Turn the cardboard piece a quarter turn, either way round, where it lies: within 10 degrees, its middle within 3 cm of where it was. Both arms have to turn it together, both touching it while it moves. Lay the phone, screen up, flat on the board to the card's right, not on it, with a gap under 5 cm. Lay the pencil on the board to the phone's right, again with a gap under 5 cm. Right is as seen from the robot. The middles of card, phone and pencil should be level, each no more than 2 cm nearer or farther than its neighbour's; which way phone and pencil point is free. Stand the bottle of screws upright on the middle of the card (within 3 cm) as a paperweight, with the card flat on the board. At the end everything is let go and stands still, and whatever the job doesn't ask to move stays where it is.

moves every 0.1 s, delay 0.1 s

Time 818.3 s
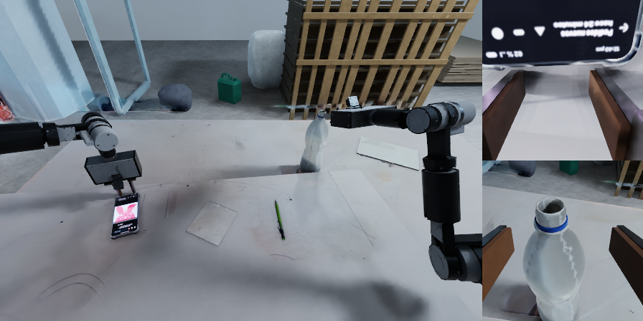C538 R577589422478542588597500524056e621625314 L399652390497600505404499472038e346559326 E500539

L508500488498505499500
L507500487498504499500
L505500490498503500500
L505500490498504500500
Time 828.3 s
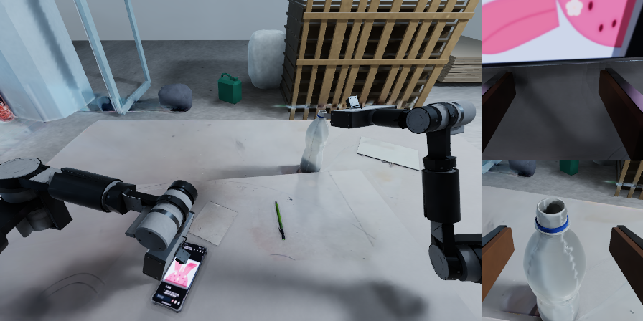C539 R577589422478542588597500524056e621625314 L449651323469595500473491404050e390579334 E500539

L513500495500497498500
L512500495500497498500
L513500495499498497500
L514500495499498497500
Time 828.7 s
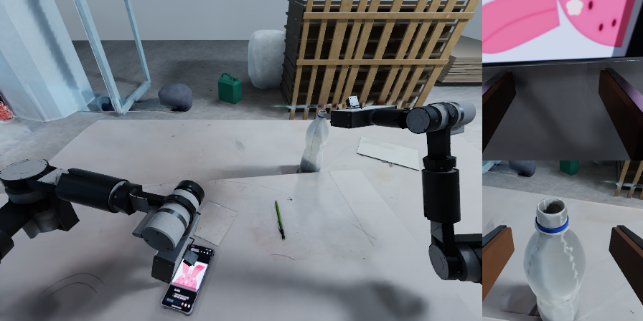C539 R577589422478542588597500524056e621625314 L455651321472596498477491403050e393580334 E500539

L513500495500498497500
L513500496500498497500
L513500496499497498500
L513500496499497498500
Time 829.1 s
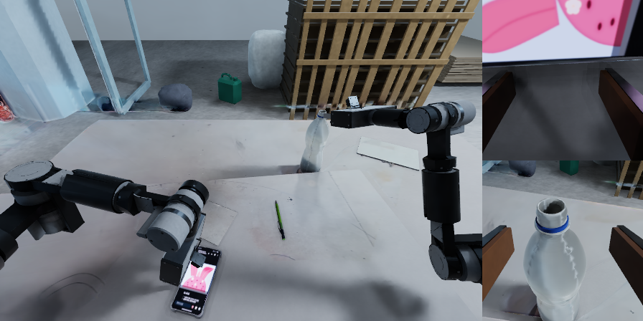C539 R577589422478542588597500524056e621625314 L461651319476597496480491402050e396581334 E500539

L513501496500498497500
L513501496500498497500
L514500496499497497500
L514500496499497497500
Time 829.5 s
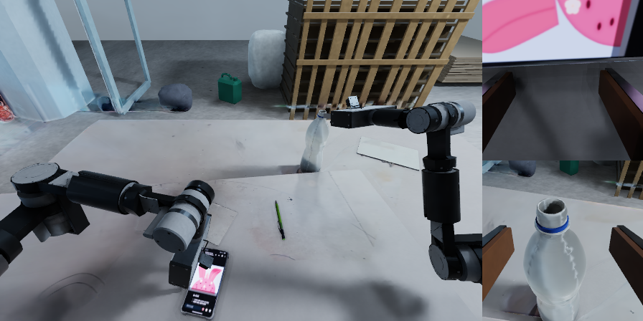C539 R577589422478542588597500524056e621625314 L466651318481598495483491402050e398582333 E500539

L514500496499498497500
L513500496500498497500
L513500497500497497500
L513500497499497496500
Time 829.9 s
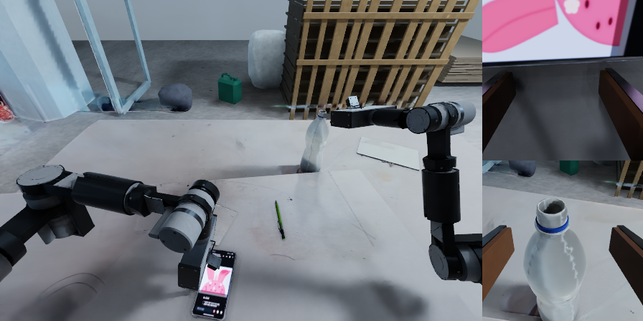C539 R577589422478542588597500524056e621625314 L472651316485599493486491401050e401583333 E500539

L513501497499497496500
L514501497500497497500
L514500497500498497500
L513500497500498497500
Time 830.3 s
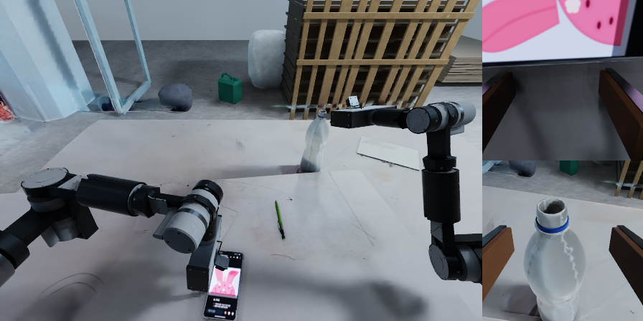C539 R577589422478542588597500524056e621625314 L478651315491599492489491401050e402585332 E500539

L513500497500497496500
L514500497499497496500
L514500498499497496500
L514500498500497496500
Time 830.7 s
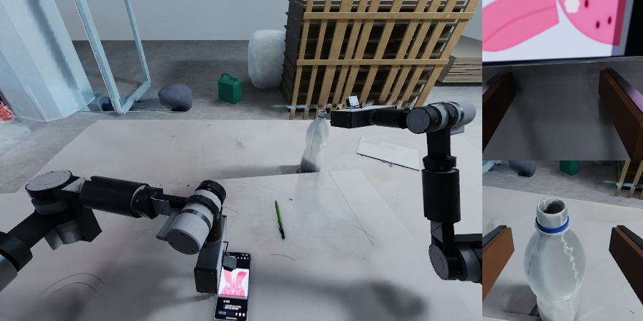C539 R577589422478542588597500524056e621625314 L484652314497600491493491401050e404586332 E500539

L514500497500497496500
L513500497500498496500
L512500498500497496500
L513500499500496496500
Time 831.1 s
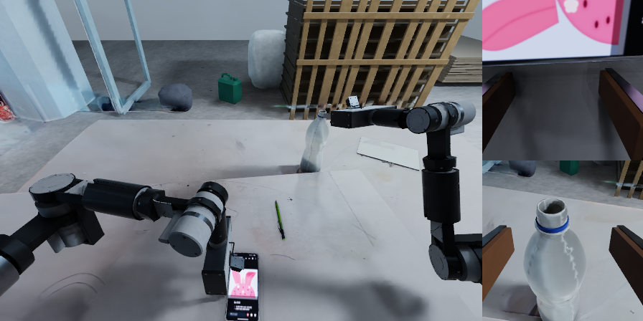C539 R577589422478542588597500524056e621625314 L490652313504600491496491400050e405587331 E500539

L513500499500497496500
L511499498500498496500e501497501
L510499498499497497500e501496501
L508499500500497498500
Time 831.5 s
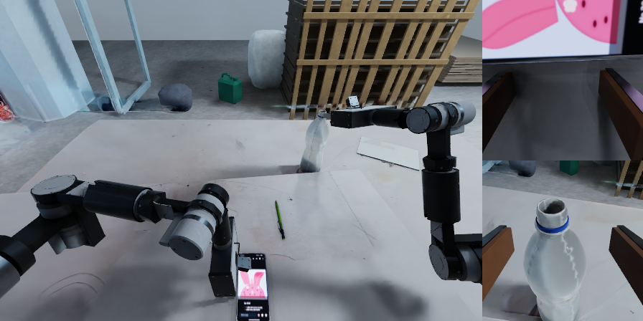C539 R577589422478542588597500524056e621625314 L495651312509599491500491400050e406588331 E500539

L508500499500498497500
L508500499500498497500
L501487499
L495474499
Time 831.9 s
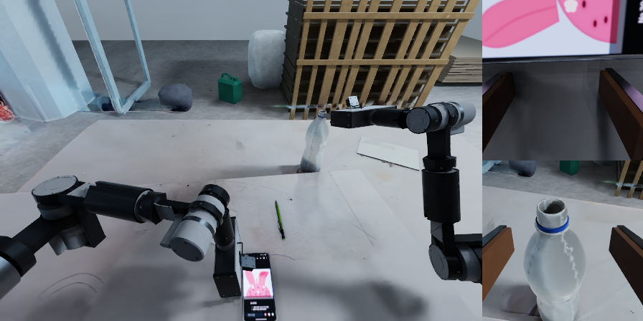C539 R577589422478542588597500524056e621625314 L497649311513599491502491400050e406587331 E500539

L496482501
L499495501e499492502
hold
hold
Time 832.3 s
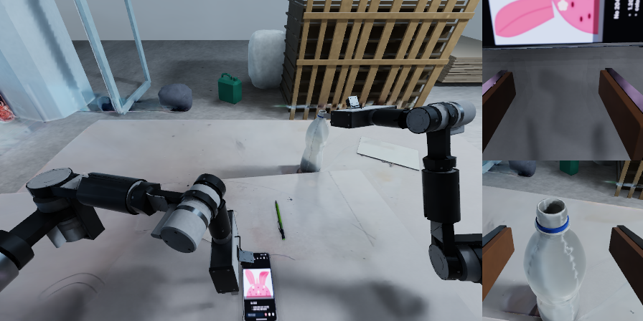C539 R577589422478542588597500524056e621625314 L496645312513599492502491400050e405584332 E500539

hold
hold
L503500496498493502486
L505500491495486504486
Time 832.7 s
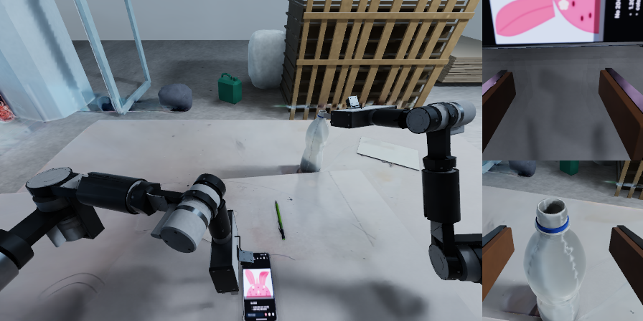C539 R577589422478542588597500524056e621625314 L496645311512599491507490401043e406584332 E500539

L506500490495484505494
L506501490495484505500
L507500489495484504500
L507500489495484504500e510493499
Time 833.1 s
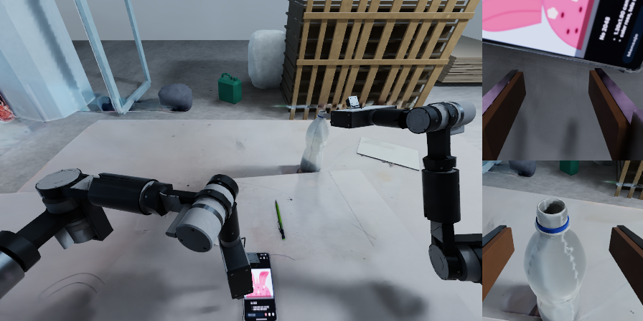C539 R577589422478542588597500524056e621625314 L499645307508599486533484407038e411583331 E500539

L506500490495484505500e510492499
L505500491495484505500
L506501490495484504500
L506501490495484504500
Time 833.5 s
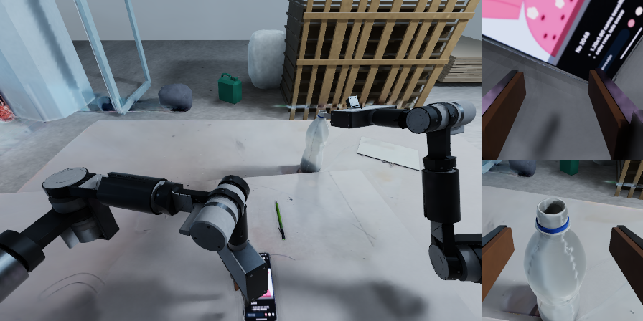C539 R577589422478542588597500524056e621625314 L501645302506598480556480419038e415582330 E500539

L506500490495484505500
L506500490495484505500e508493499
L507500489495484504500e506492500
L506499491496484505500
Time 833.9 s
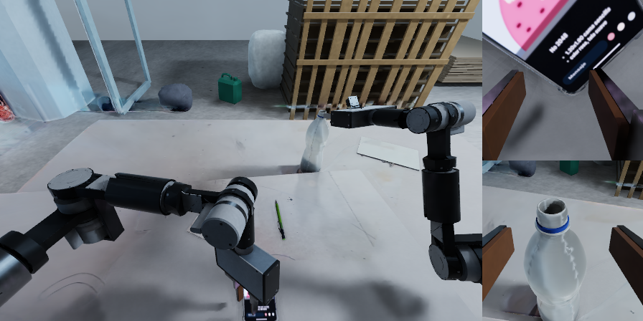C539 R577589422478542588597500524056e621625314 L504645298505596473575479438038e418582330 E500539

L506499490495484505500
L506500490495484504500
L506500490495484504500
L506499490495484505500
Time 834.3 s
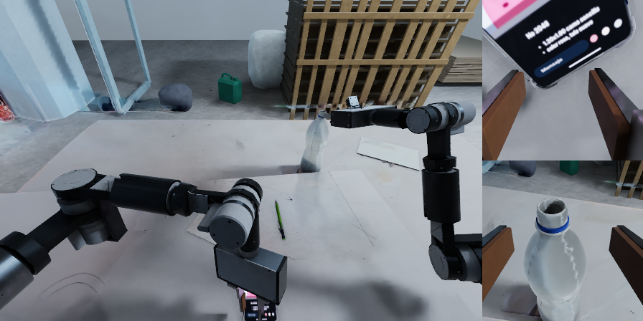C539 R577589422478542588597500524056e621625314 L507645294505594468590481460038e420582329 E500539

L506499490495484505500e502494500
L506500490495484504500e501493501
L506500491495484504500
L506500490495484505500
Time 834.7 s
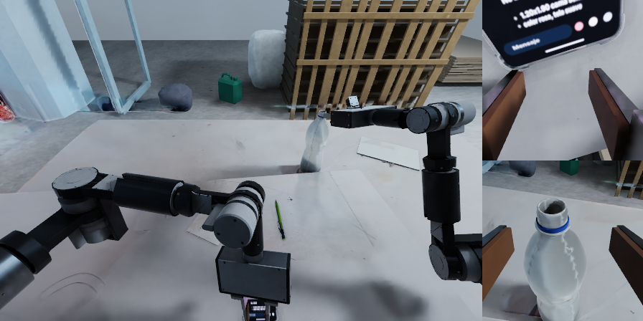C539 R577589422478542588597500524056e621625314 L509645289508592462598485485038e421581329 E500539

L506502490495484505500
L506503490495484504500
L503508494497491502500
L500513499e499500500
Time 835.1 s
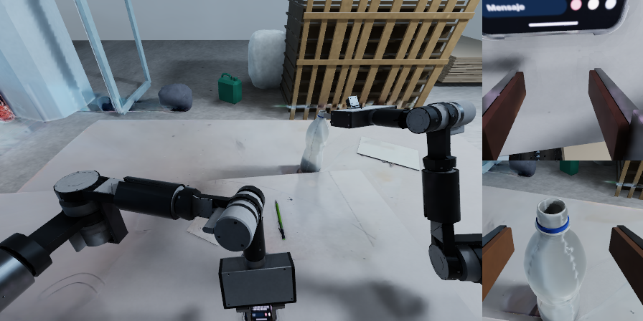C539 R577589422478542588597500524056e621625314 L512647285511590458599491506038e421583329 E500539

L500512500e500498500
L499506505
L499502509
L499501512502501500500
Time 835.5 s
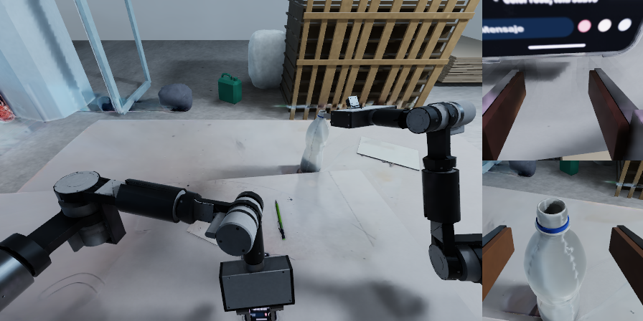C539 R577589422478542588597500524056e621625314 L511650287511590458599491506038e420583329 E500539

L498500513503503500500
L497500514503504500500
L498500514503503500500
L498500514504503500500
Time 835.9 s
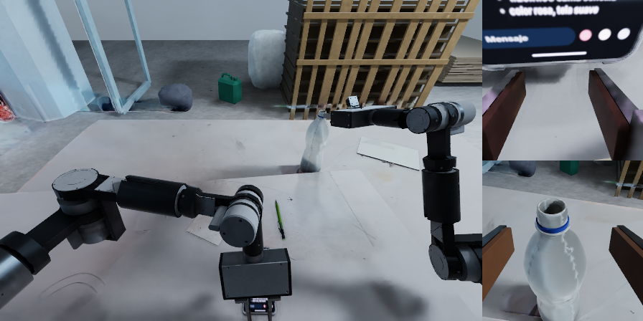C539 R577589422478542588597500524056e621625314 L510650293509592461600491501038e420581329 E500539

L498500512503503500500
L498500512503503500500
L499500514503502500500e501489502
L499500514503502500500e501489502
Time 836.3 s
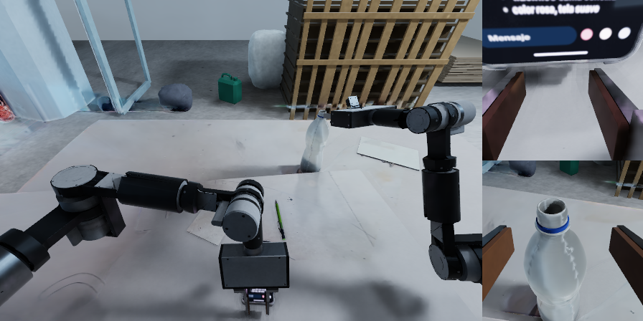C539 R577589422478542588597500524056e621625314 L510651298508593465600491497038e420579329 E500539

L499500514503502500500
L500500514503502500500
L500500513503502500500
L500501513504501500500
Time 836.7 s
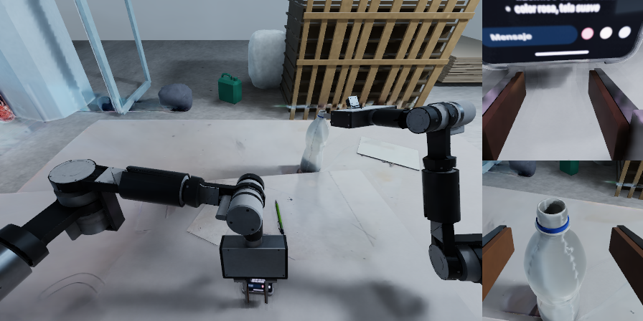C539 R577589422478542588597500524056e621625314 L509651304507595469599491494038e421576330 E500539

L501501514504500500500
L501500514503501500500
L501500514503501499500
L501500515504500499500
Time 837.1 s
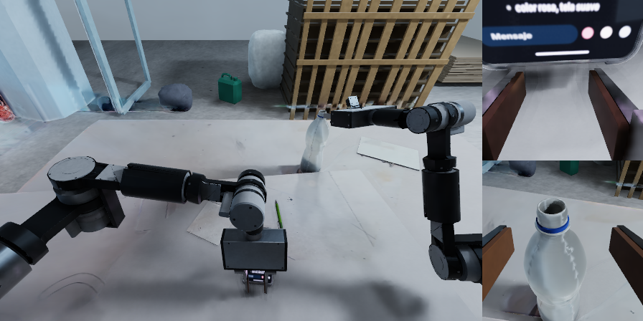C539 R577589422478542588597500524056e621625314 L510651310507596474599491493038e421575330 E500539

L500500512503500500500
L501500512503500500500
L502500514503500500500e502491500
L502500514503500500500e502490500
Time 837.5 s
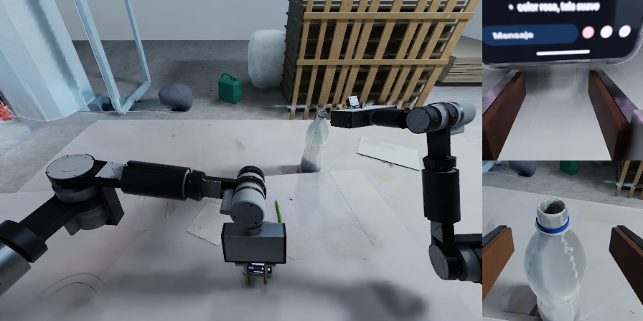C539 R577589422478542588597500524056e621625314 L510651316507597478599491492038e421573330 E500539

L502500514504499500500
L502500514504499500500
L501500512503499500500
L502500512503499500500
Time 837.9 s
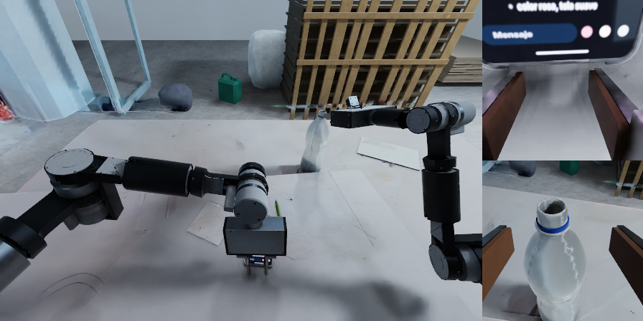C539 R577589422478542588597500524056e621625314 L511651321508598483599491493038e422570330 E500539

L502500514504499500500
L502500513503499499500
L503500513503498499500
L503500514504498500500
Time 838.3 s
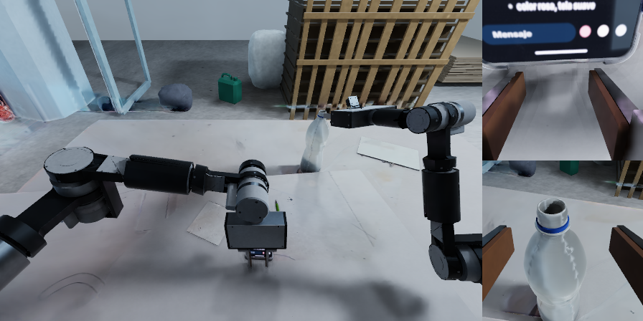C539 R577589422478542588597500524056e621625314 L512651327509599489599491495038e423569330 E500539

L502500513503498500500
L502500513503497500500
L503501514504496500500
L503500514504496500500
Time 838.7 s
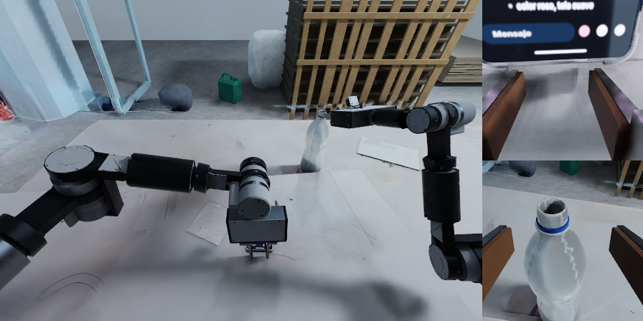C539 R577589422478542588597500524056e621625314 L513652333509599494600491499038e423568330 E500539

L503500514504497500500
L503500514504497500500
L503500512503497500500
L502487503
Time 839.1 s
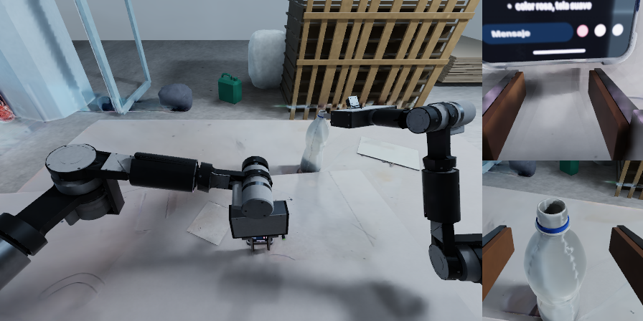C539 R577589422478542588597500524056e621625314 L515652338509600500600491503038e424566330 E500539

L501474495
L501462493
L501455494
L501473497
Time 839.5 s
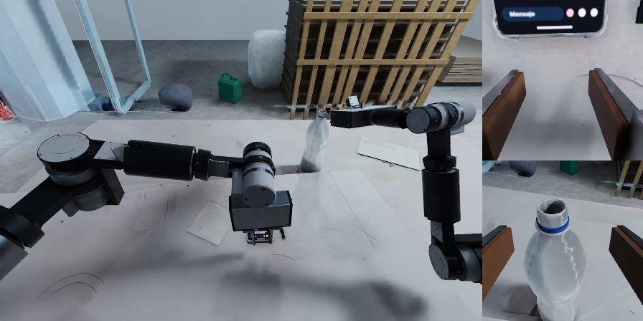C539 R577589422478542588597500524056e621625314 L515637336509600500600491504038e424561330 E500539

L501493499
hold
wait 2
L496499503501501500500e497498501
L486498512502504500500e487494504
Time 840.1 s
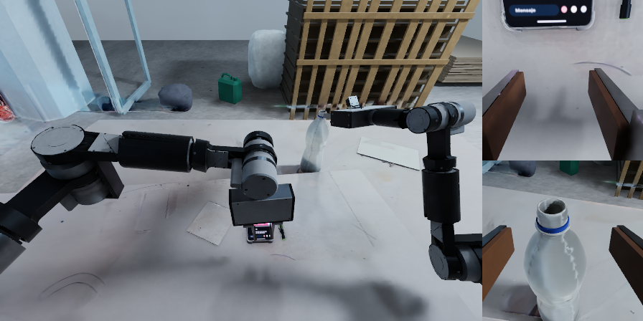C539 R577589422478542588597500524056e621625314 L514635336509600501600491503038e422557330 E500539

L472496522504509500500e473489508
L459494530506513500500e459484510
L447493534508516500500e447479510
L437491533508518501500e438476507
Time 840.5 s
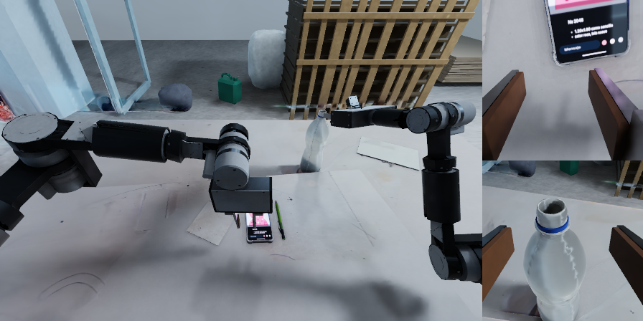C539 R577589422478542588597500524056e621625314 L498633347510599507598491483038e406551333 E500539

L430490529508519501500e431475502
L426490523508520501500e426475496
L424490515507521501500e425476490
L428490506505521501500e427478484
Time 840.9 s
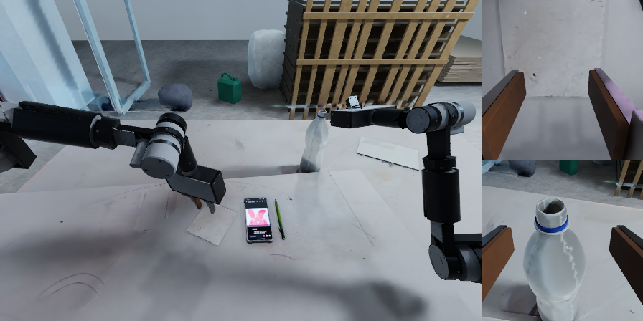C539 R577589422478542588597500524056e621625314 L467629357513598515588496452038e377541332 E500539

L433491497505520501500e431481479
L441493490504518500500e437485476
L451495487503516499500e445489475
L462496486503513498500e455493477
